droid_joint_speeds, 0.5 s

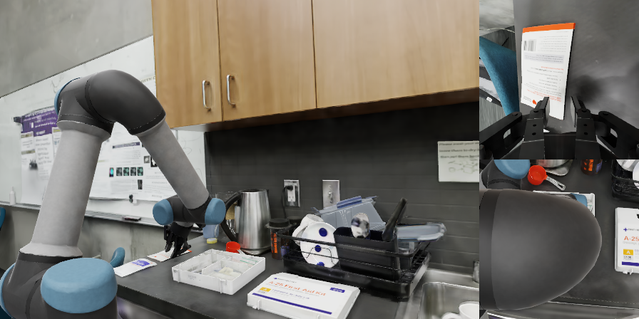R joints -174 -72 123 -149 -56 7, 473 326 35, 5 57 -82, 4 -82 -57, 28. Camera -244 -557 379, 80 60 -1, 60 -80 -5

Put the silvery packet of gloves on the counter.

[-0.03, -0.19, -0.15, 0.48, 0.00, -0.28, 0.67]
